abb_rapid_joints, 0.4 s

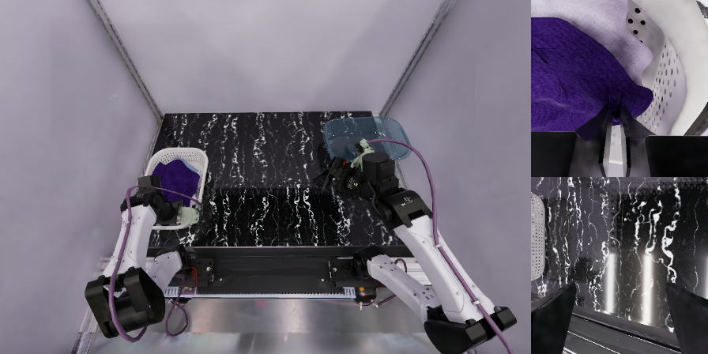R joints 20 47 51 -40 -8 36, 224 -173 235, 70 40 -59, 4 -85 -53, 86. L joints 16 55 35 -55 3 106, 175 383 80, 25 1 -97, -97 -1 -25, 9. Camera -121 10 857, 51 1 -86, 1 -100 -1
T_ROB_R: MoveAbsJ [19.9,47.0,50.9,-40.4,-8.3,35.5], vmax, fine, tool0;
T_ROB_R: g_MoveTo 86.0;
T_ROB_L: MoveAbsJ [15.9,55.3,34.5,-55.0,3.2,105.5], vmax, fine, tool0;
T_ROB_L: g_MoveTo 8.7;

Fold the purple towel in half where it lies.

T_ROB_L: MoveAbsJ [14.8,58.9,43.7,-61.4,3.5,104.4], vmax, fine, tool0;
T_ROB_L: g_MoveTo 0.0;
